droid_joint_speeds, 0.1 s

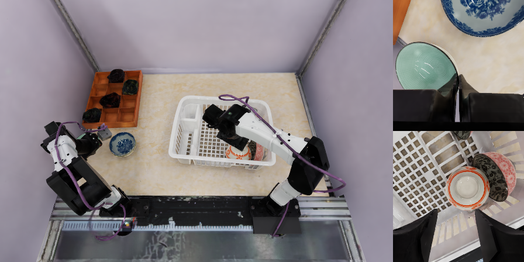R joints 46 89 77 -75 33 82, 237 -148 159, 39 -34 -85, -60 -80 5, 62. L joints 43 76 51 -52 25 92, 221 453 99, 43 -16 -89, -74 -63 -24, 3. Camera -154 -17 947, 48 3 -87, 0 -100 -3

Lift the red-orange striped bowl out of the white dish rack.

[-0.01, 0.04, 0.03, -0.03, -0.01, -0.02, 0.27, 0.00, 0.00, 0.00, -0.01, 0.00, 0.01, 1.00]
